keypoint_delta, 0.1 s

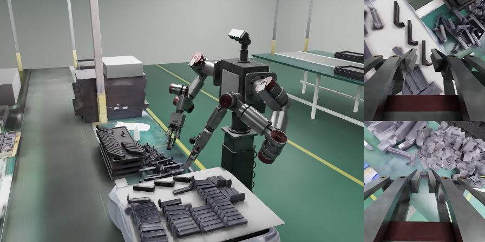R -72 821 1821, -27 84 -47, -87 0 49, 15. L 26 701 1350, -46 88 9, 19 0 98, 31. Camera 888, 0 34 94, 100 0 0

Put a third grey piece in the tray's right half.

R475468522481499509508499496 L500500500501500505499500496
